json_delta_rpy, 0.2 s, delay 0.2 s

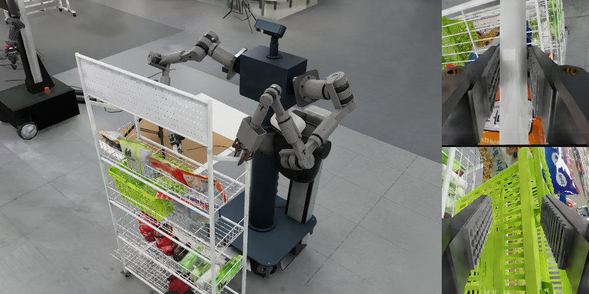R 339 -288 -54, 56 78 -29, 47 0 88, 38. L 444 204 211, 2 -34 -94, 12 93 -34, 20. Camera 1488 1054 1192, -61 -55 -56, -67 74 0

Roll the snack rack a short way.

{"right": {"grip": 0.50}, "left": {"position": {"x": 1.4, "y": -1.4, "z": 0.4}, "rotation": {"roll": -0.2, "pitch": 0.1, "yaw": -0.5}, "grip": 0.62}}
